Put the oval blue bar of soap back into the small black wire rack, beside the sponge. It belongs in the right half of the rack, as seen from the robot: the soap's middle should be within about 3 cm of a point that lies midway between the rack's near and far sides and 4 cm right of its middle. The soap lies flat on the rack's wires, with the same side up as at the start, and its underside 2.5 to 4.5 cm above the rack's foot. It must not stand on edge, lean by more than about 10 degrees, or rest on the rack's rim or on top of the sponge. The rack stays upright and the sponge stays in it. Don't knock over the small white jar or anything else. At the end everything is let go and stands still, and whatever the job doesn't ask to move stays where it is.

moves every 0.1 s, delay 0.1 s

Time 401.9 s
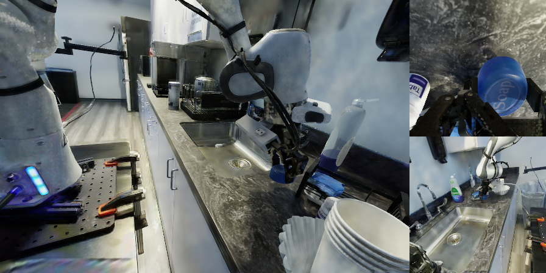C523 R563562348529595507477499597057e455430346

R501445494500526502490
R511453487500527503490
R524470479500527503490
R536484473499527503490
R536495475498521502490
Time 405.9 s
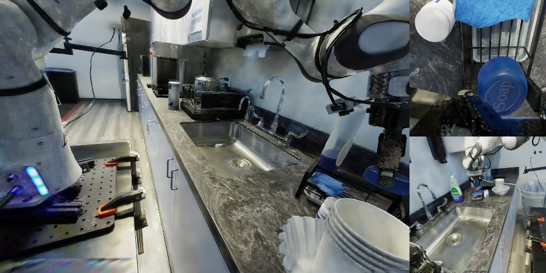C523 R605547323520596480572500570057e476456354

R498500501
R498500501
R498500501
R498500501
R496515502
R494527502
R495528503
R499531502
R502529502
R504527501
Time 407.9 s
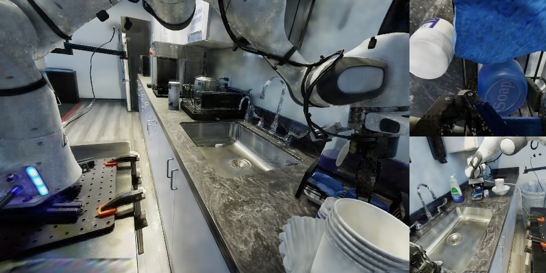C523 R601564324517596480572501569057e478461355

R506505500
R506503500
R506503501
R506503501
R505503500
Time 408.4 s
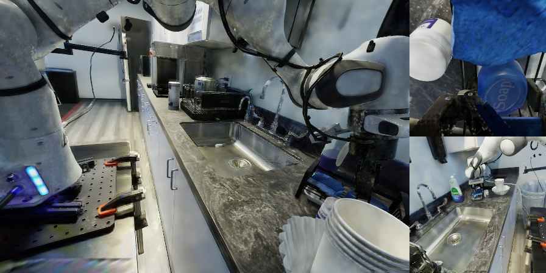C523 R602565324518596480572501569057e479462355

R503503500
R502502499
hold
hold
hold
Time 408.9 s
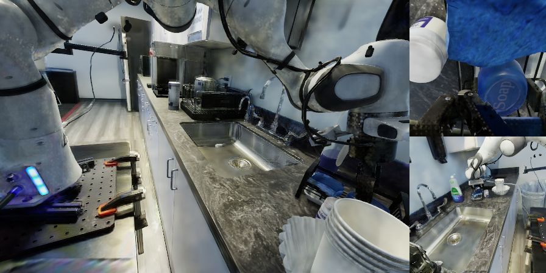C523 R603566324520596480572499570057e479462354

hold
R500499500500500500514
R500499500500500500509
R500499500500500500509
hold
hold
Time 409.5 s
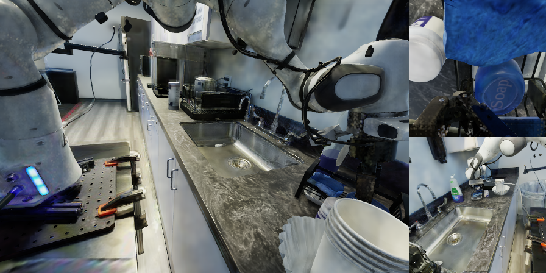C523 R603566324520596480572499570066e479462354

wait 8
R499493501
R500487501
R499475501
R498464501
R492448502
R486436503
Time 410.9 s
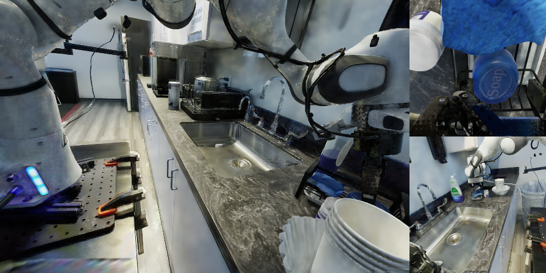C523 R604560325522596481572498570066e478459354

R473432506
R461434510
R462457509499500503500
R467479506499500503500
R475496502499501503500
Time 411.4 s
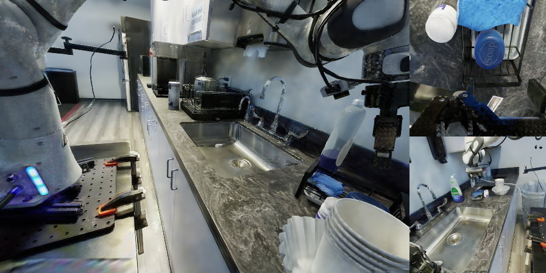C523 R600537327523596481571497570066e470447354

R482505498499501503500
R487506496
R490503497
R493500498
R495497500
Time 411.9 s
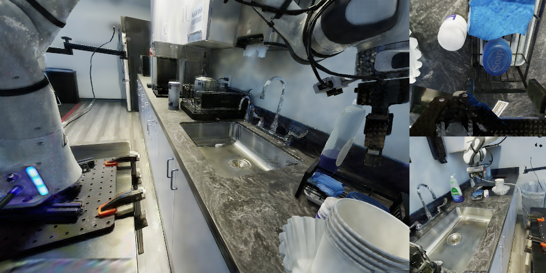C523 R596538327520596480572499570066e468444355

R498497501
R499497501
hold
hold
hold
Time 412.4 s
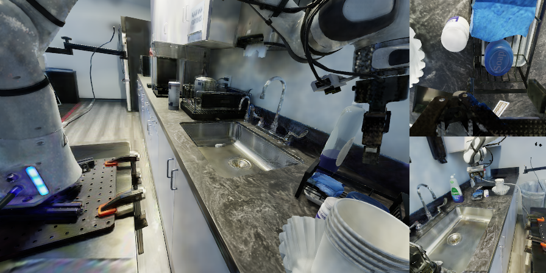C523 R595536327520596480572500570066e467443355

hold
hold
hold
hold
hold
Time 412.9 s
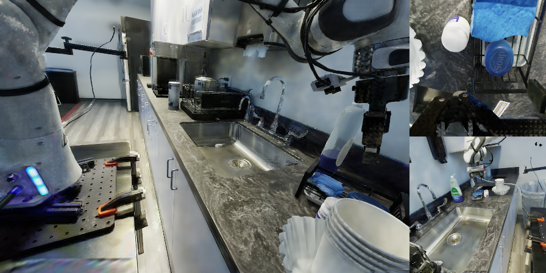C523 R595537327520596480572500569066e467443355

hold
hold
hold
hold
hold
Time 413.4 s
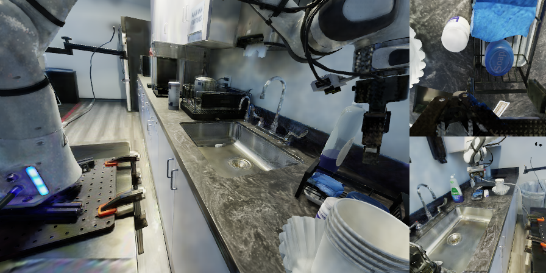C523 R595537327520596480572500569066e467443355

hold
hold
hold
hold
hold
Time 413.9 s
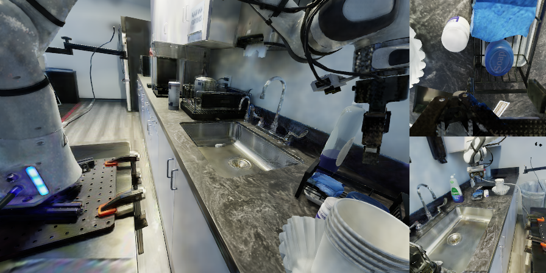C523 R595537327520596480572500569066e467443355

done
